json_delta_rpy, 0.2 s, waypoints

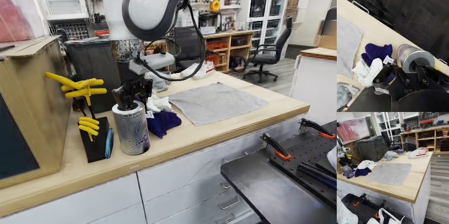R 394 464 119, -1 0 -100, -47 88 1, 50. Camera -104 561 374, 82 -33 -47, -40 -91 -6

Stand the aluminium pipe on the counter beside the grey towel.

{"arm": {"position": {"x": -0.3, "y": -2.6, "z": 2.9}, "rotation": {"roll": 0.0, "pitch": -0.3, "yaw": -0.1}}}
